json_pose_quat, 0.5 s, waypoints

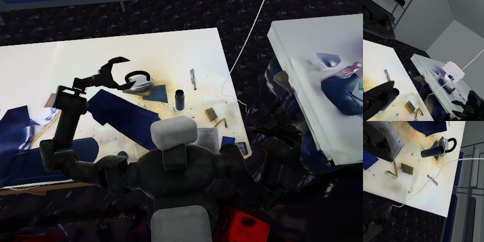R 282 -433 250, 76 34 -56, 42 -91 2, 92. L 493 157 469, 40 -89 -24, -70 -12 -71, 92. Camera -186 -15 1210, 46 -3 -89, -10 -99 -2
{"right": {"position": [0.282, -0.433, 0.250], "rotation": [0.094, -0.861, -0.195, -0.460], "gripper": 0.092}, "left": {"position": [0.493, 0.157, 0.469], "rotation": [0.102, 0.437, -0.655, 0.608], "gripper": 0.092}}

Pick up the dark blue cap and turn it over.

{"right": {"position": [0.400, -0.268, 0.231], "rotation": [0.228, -0.773, -0.326, -0.494]}, "left": {"rotation": [0.101, 0.437, -0.655, 0.608]}}
